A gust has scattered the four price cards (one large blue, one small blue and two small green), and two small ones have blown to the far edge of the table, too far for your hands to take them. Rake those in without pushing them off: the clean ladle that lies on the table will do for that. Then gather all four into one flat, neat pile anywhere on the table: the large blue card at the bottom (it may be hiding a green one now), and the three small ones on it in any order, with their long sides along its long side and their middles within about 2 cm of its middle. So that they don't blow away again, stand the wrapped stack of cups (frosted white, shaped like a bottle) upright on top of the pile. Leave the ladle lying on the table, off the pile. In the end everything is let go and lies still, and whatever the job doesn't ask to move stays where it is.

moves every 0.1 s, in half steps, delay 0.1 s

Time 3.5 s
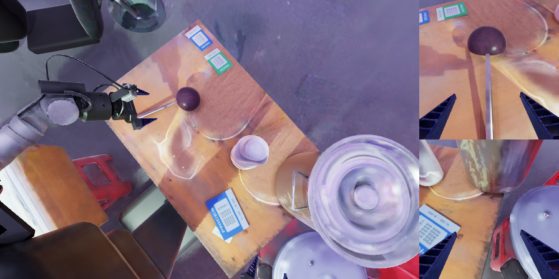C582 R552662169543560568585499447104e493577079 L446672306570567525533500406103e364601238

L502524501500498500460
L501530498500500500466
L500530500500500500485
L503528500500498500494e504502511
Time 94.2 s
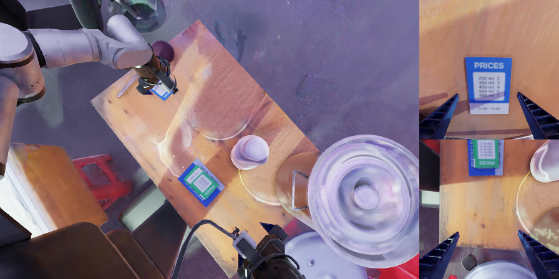C582 R531648197481597518568500573096e558560126 L447688333503600498437500423095e411578294

L497506500
L498508499
L500508500
L497508500
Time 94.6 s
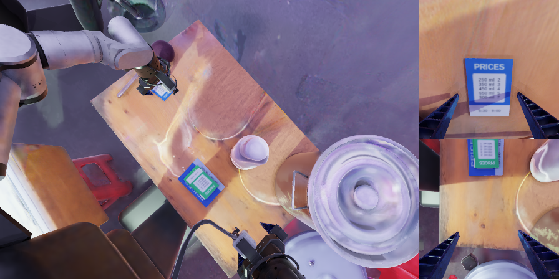C582 R531648197481597518568500573096e558560126 L447689333503600498437500423095e411579294

L497508500
L498508499
L498508499
L498508499
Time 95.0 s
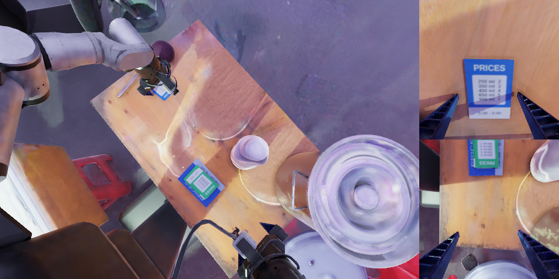C582 R531648197481597518568500573096e558560126 L447690334503600498437500423095e412580294

L498506499
L500500500
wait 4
L500502500
L500502500500500500472
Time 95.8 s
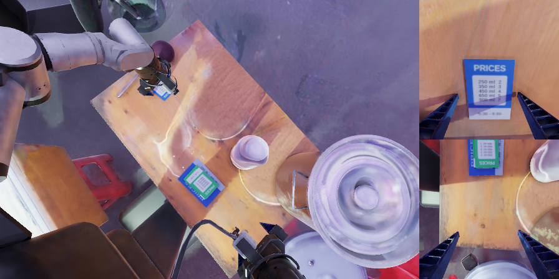C582 R531648197481597518568500573096e558560126 L447690334503600498437500422096e412580294

L500502500500500500472
L500500500500500500484
hold
hold
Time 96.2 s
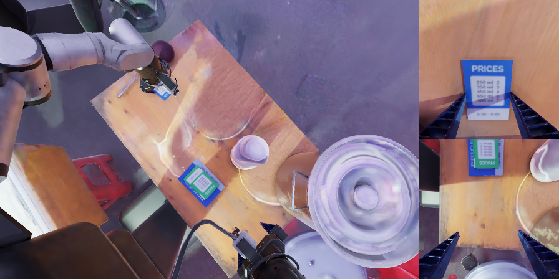C582 R531648197481597518568500573096e558560126 L447690333503600497437500423071e412580294

hold
L499494502
L500488500
L503462490
L509438479
L525432451
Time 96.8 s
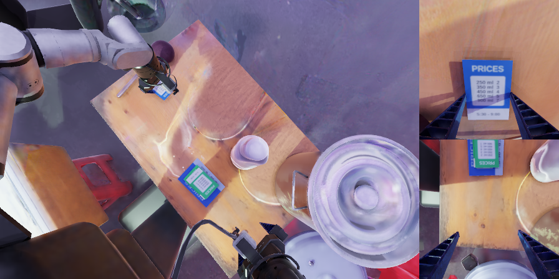C582 R531648197481597518568500573096e558560126 L448685332503600498438500422071e410576295

L538434423
L542436409
L541436410
L539436412
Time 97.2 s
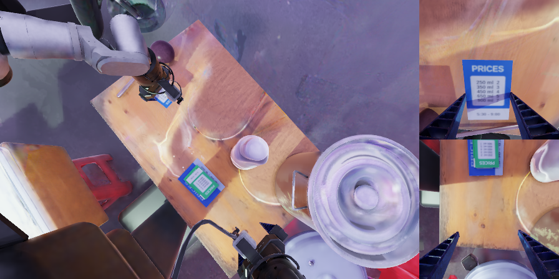C582 R531648197481597518568500573096e558560126 L455672317503600498438500422071e404566296

L541434413
L526458452
L510486487
L498498503
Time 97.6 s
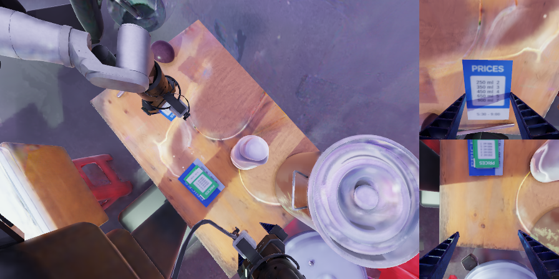C582 R531648197481597518568500573096e558560126 L461662304504600497437500423071e404561296

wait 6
L505504494e503502500
L519514475497498500500e518514503
L539530442494500501500e538530506
L555540418493500502500e558542506
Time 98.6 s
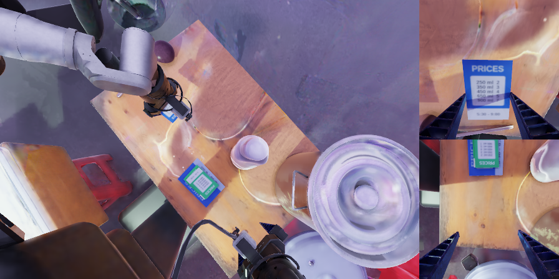C582 R531648197481597518568500573096e558560126 L463664301503600497438499422071e407563296

L565544394492502504500e576550502
L570544378495502504500e589554495
L570542365498504503500e598552487
L566536357498506503500e605550477
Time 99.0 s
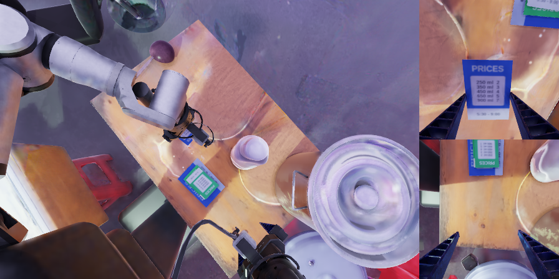C582 R531648197481597518568500573096e558560126 L477673279501600493439495421071e422572296

L562528356500506500500e605544467
L552522362501506498500e600538458
L541516370502508497500e593532453
L532512386504508495500e582524452
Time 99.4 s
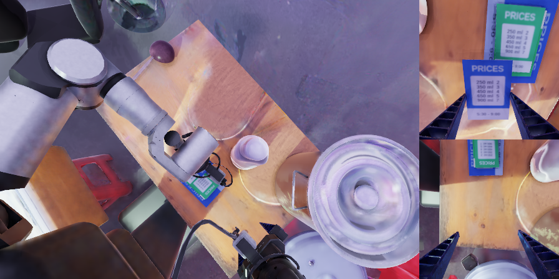C582 R531648197481597518568500573096e558560126 L489679250501600494437496423071e443581289

L521508403504506495500e567518455
L513504427502504497500e549512462
L505502456e528506476
L502500484e512502491
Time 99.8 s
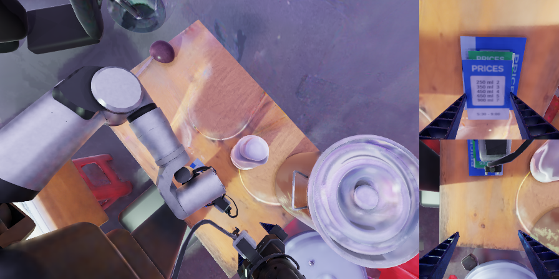C582 R531648197481597518568500573096e558560126 L493680233504600496434500425071e455585281

hold
hold
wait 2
L500512497
L498524499500502500500
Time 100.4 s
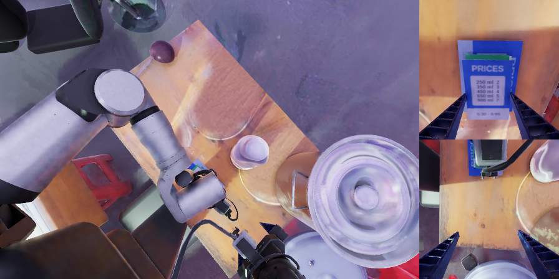C582 R531648197481597518568500573096e558560126 L494680232504600496434500425071e457585280

L497530498
L497528498
L498526499e510502490
L498526499e510502490
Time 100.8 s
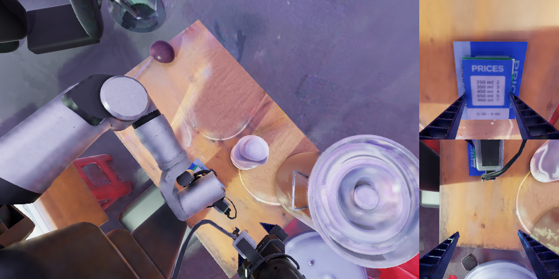C582 R531648197481597518568500573096e558560126 L494686231504600496433500425071e457588279

L500514500
L498506499
L498502499500500500525
L498502499500500500525
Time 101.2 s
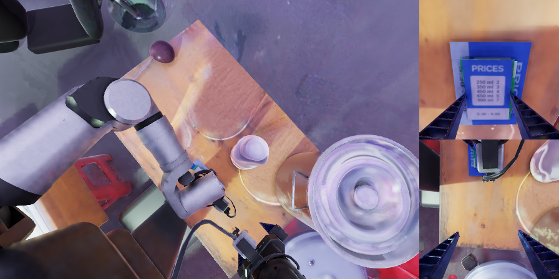C582 R531648197481597518568500573096e558560126 L494688232504600497433500425075e458588278

L500500497500500500515
hold
hold
hold
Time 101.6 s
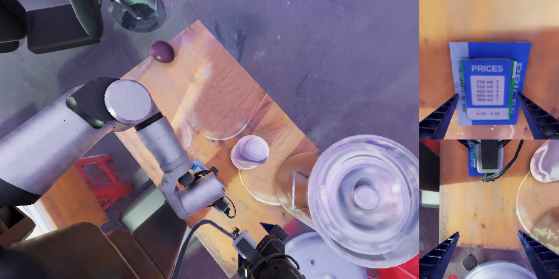C582 R531648197481597518568500573096e558560126 L494688231504600497433500425095e458587278

hold
L498470506
L497440510
L500416533
L495406546
L496402555
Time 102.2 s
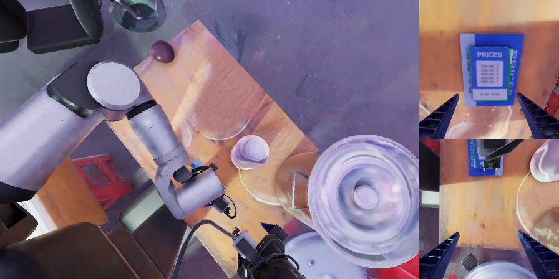C582 R531648197481597518568500573096e558560126 L492676236503600496434499425095e455579283

L496400552e471408535
L494400554e467404530
L496400555
L496402552
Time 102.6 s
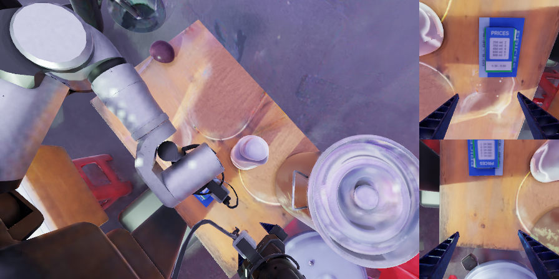C582 R531648197481597518568500573096e558560126 L490656247503600496433499425095e448562291

L496402555
L500442533
L503482510e494476498
Le502486497
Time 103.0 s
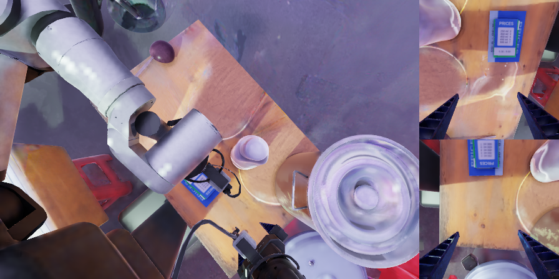C582 R531648197481597518568500573096e558560126 L489641255504600497433500425095e440551294

hold
hold
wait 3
L514500498498496493500e496504502
L548502496491482478500e481516508
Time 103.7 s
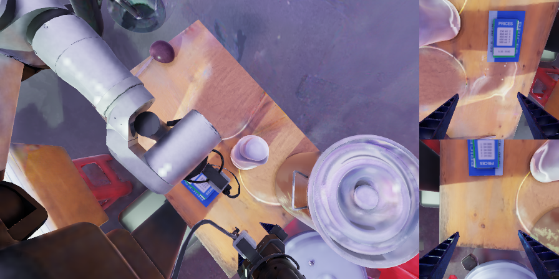C582 R531648197481597518568500573096e558560126 L490641255505600496434500425095e439551294

L587502501483466459500e462532514
L610490511477456447500e445542516
L613474523472450444500e435544516
L602458535471454443500e432540511
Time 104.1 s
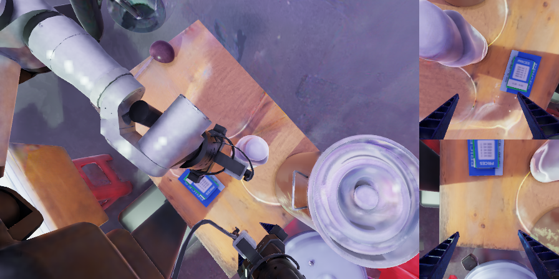C582 R531648197481597518568500573096e558560126 L509639256538592489458507410095e431556296

L579452545473462449500e432534506
L553458540481472463500e448524503
L529472527490482477500e470514500
L509490512496494492500e487506500
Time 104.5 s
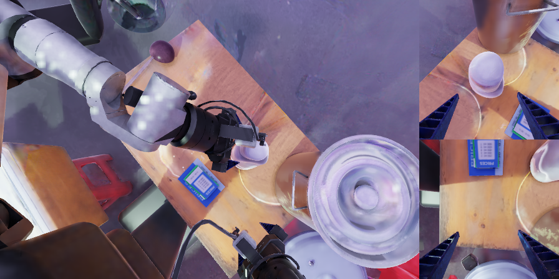C582 R531648197481597518568500573096e558560126 L524630264568572489483501401095e420562297

hold
hold
hold
hold
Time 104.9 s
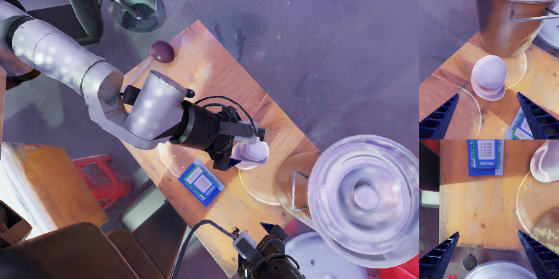C582 R531648197481597518568500573096e558560126 L525629265570571489485500401095e419563297

L510506497500500500508
L519514495498500499508
L523518490498500499505
L522520491
L520520490
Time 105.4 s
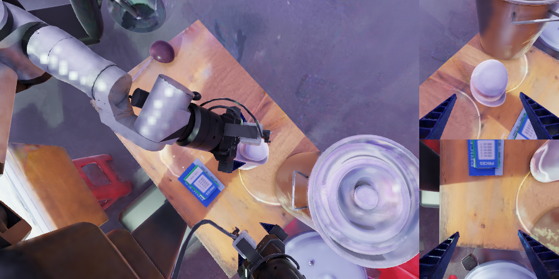C582 R531648197481597518568500573096e558560126 L529631264570570489485500401102e422566297

L518522493
L519522495
L515520496
L515520496
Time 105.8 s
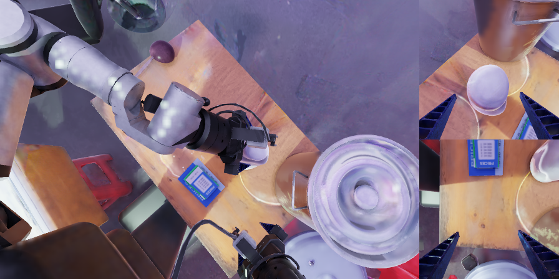C582 R531648197481597518568500573096e558560126 L533635263570570489485500401102e426570296

L518522496
L516518495
L516518495
L519520495
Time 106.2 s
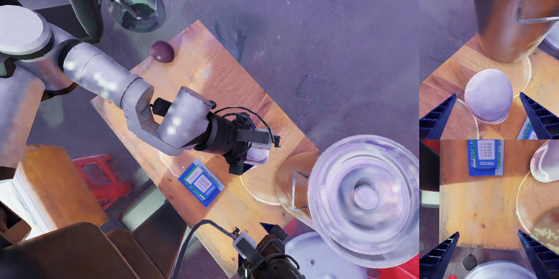C582 R531648197481597518568500573096e558560126 L536639262570570489485500401102e429572295

L515520496
L507510498
L501504498
L501502498500500500460
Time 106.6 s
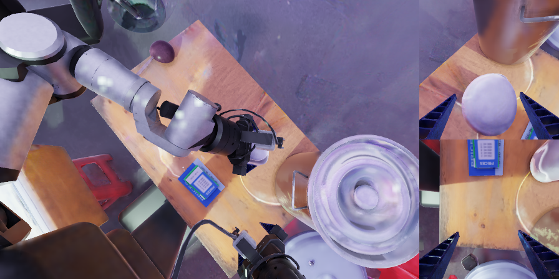C582 R531648197481597518568500573096e558560126 L538641262570570489485500401102e432574294

L500502497500500500460
L501502496500500500460
L501502496500500500460
L500500497500500500460
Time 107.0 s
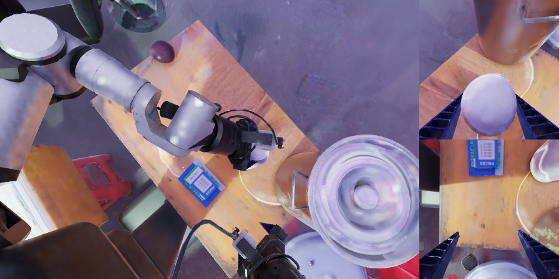C582 R531648197481597518568500573096e558560126 L539641262570570489485500401077e432575294

L500500497500500500460
L495486496
L491472498
L483454499
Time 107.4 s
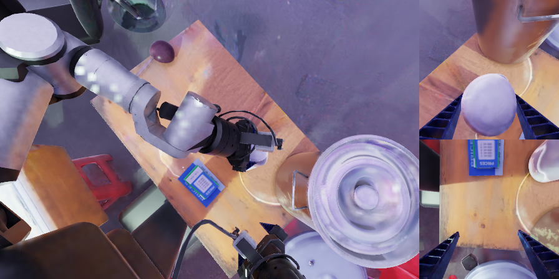C582 R531648197481597518568500573096e558560126 L537641261570571489485499401077e431574295

L474446501
L470444497
L470444497
L484464498
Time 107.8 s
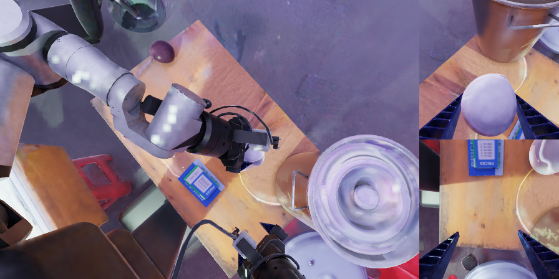C582 R531648197481597518568500573096e558560126 L532631261570571489485499401077e427568296

L497486500
L500496503
L500496503
L500496503
L502496501
L502496504
L502498501
L502498501
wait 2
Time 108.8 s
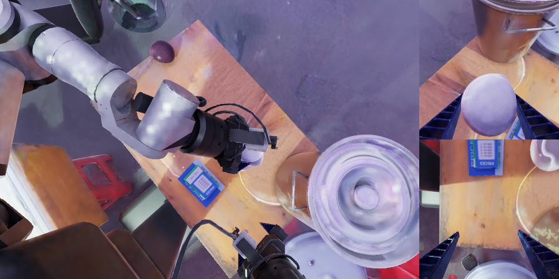C582 R531648197481597518568500573096e558560126 L530628261570570489485500401077e425566297

hold
L500502497500502500490e500502500
L493506490500506503490e498508499
L483512479499510504490e494520498
L475516466500514507490e490530497
L467518457500520507490e488538496
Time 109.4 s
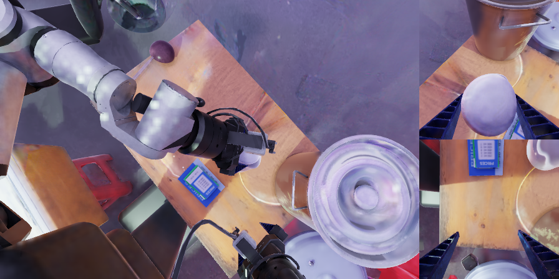C582 R531648197481597518568500573096e558560126 L528629258568572486480500402077e424568297

L462518451498524506490e482544494
L455518451498526506490e477548490
L450514447496528505490e474552488
L447510447495530504490e469552484
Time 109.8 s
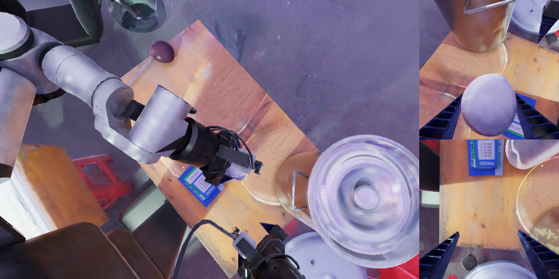C582 R531648197481597518568500573096e558560126 L520633249561575474462499408077e420577295

L446506452496530502490e468552483
L445502456497530500490e466550479
L446498459497530498490e463546477
L448496466496528495490e460542477
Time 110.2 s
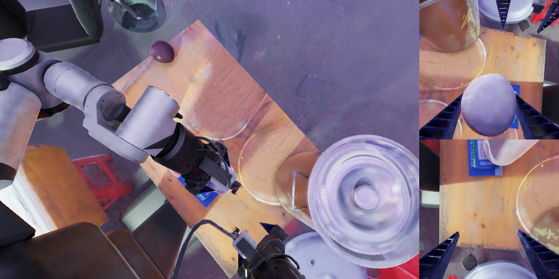C582 R531648197481597518568500573096e558560126 L508634239553575460441498419077e413587291

L452496471496524495490e461536475
L458496476496520495490e467530477
L465494481496516495490e472524481
L472496487497512498490e478518486
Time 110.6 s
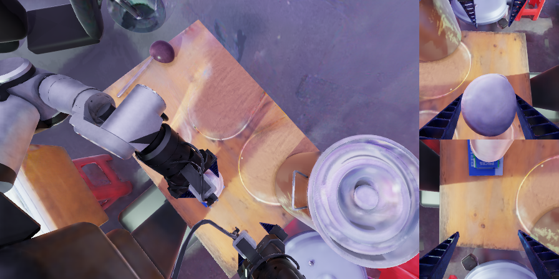C582 R531648197481597518568500573096e558560126 L499633234548572450428500431077e406594287

L483498489497508498490e487510490
L494500495e494504495
L498500496
hold
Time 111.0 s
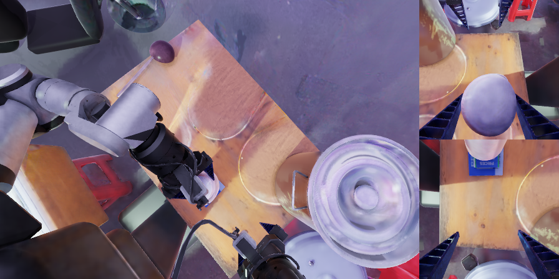C582 R531648197481597518568500573096e558560126 L496632233547571447425500434077e404596285

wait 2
L500508497
L500518497
L500522500
L500520500
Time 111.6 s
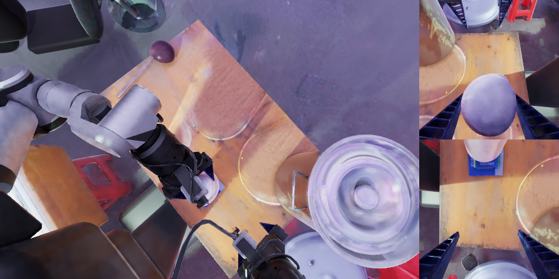C582 R531648197481597518568500573096e558560126 L496634232547570447425500434077e403596285

L500520500e497496500
L498520499e496496502
L498518503
L499512502
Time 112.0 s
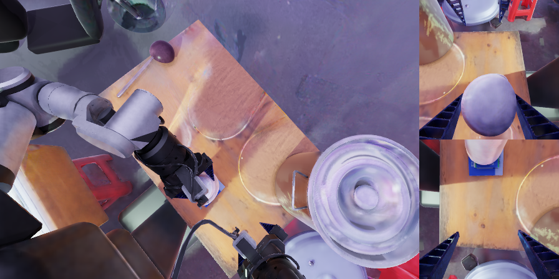C582 R531648197481597518568500573096e558560126 L496638232547570446425500434077e402597284

L499508502
hold
L500502500502500501527
L500502500502500501527
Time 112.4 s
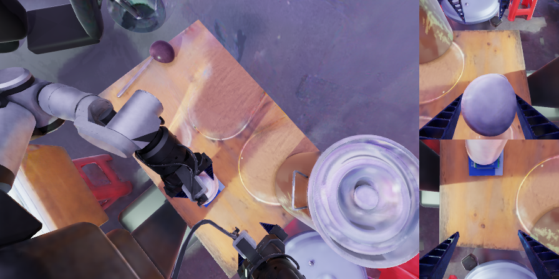C582 R531648197481597518568500573096e558560126 L496639232547570447425500434079e402597284

L500502500500500500522
L500502500500500500505
hold
hold
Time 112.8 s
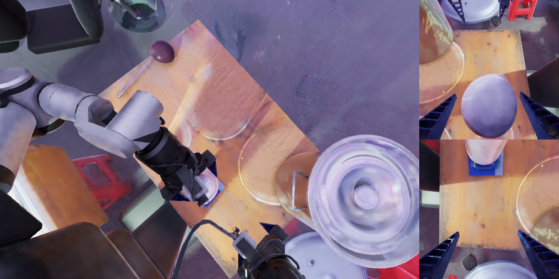C582 R531648197481597518568500573096e558560126 L496639232547571447425500434102e402596284

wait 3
L486482515
L475462529
L471452538
L469450537
L464446541
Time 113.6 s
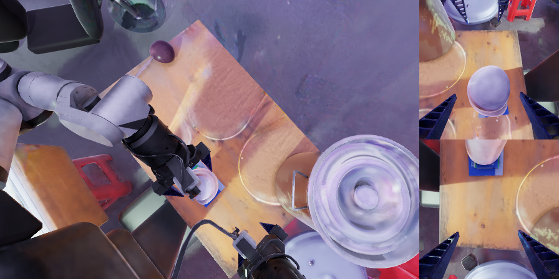C582 R531648197481597518568500573096e558560126 L492631238547570446425499434102e397590286

L462444544
L462438547
L461434548
L477462533
